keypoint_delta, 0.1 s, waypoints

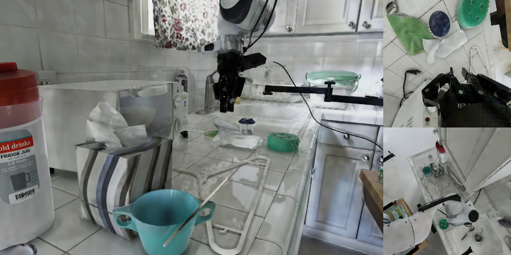R 111 129 782, -4 96 -28, 47 -23 -85, 30. Camera 257, 0 24 97, 100 -2 0

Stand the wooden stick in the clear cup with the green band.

R503497446471495492486496490
